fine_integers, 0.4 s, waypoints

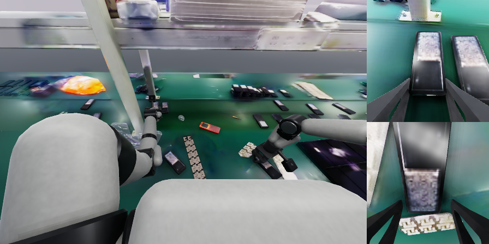R 341 -332 21, -1 0 -100, -45 89 1, 73. L 702 263 15, 81 14 -57, 14 -99 -4, 52. Base. Camera 65 59 566, 69 0 -72, 0 -100 1
34104,-33201,2078,7192,-30516,-62,7307,70208,26287,1476,-26927,-1596,-14008,5217,0,0,0

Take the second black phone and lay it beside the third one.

34097,-33300,1347,7006,-30515,26,3356,70421,26310,1746,-26921,-1593,-14002,6327,-43,-15,3
